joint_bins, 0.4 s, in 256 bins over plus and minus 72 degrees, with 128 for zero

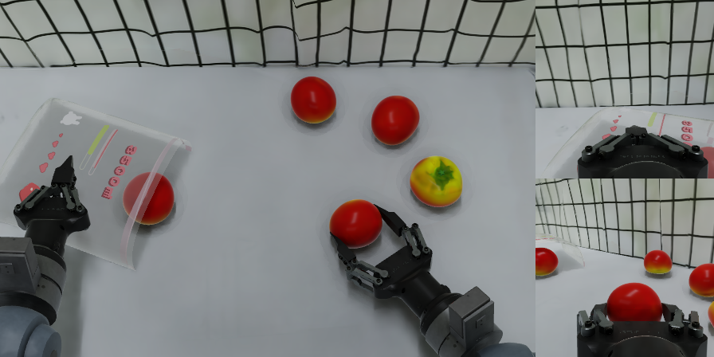R joints -82 76 31 105 5 -6 -26, 465 -138 35, 83 47 -30, 50 -87 0, 72. L joints 71 -67 -25 -108 -24 22 -8, 561 248 85, 94 -8 -33, -9 -100 0, 0. Camera 110 6 941, 43 -3 -90, -6 -100 0

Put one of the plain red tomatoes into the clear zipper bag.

128 125 128 133 131 123 129 127 128 128 128 128 128 128 128 0
